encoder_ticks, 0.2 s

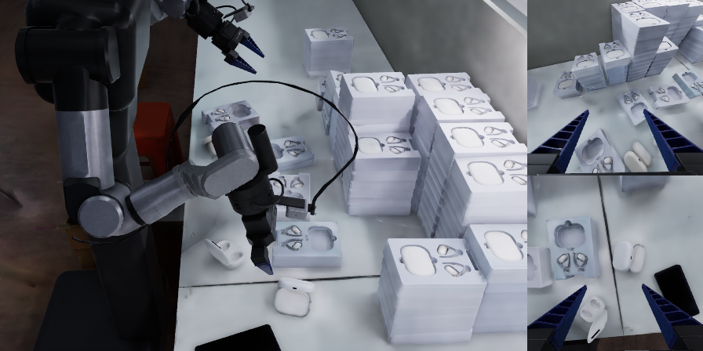R joints -9 -25 -3 -119 -25 100 -69, 336 -295 110, 32 1 -95, -14 -99 -6, 103. L joints 24 35 27 -143 56 59 97, 343 312 269, 79 -23 -57, -28 -96 -1, 103. Camera 266 -1056 935, 5 78 -62, 100 -7 0
1950,1761,2019,691,1760,3184,1259,103,2325,2449,2354,418,2683,2723,3157,103

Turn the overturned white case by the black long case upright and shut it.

1830,1711,2039,874,1707,3201,1292,103,2325,2449,2354,418,2683,2723,3157,103
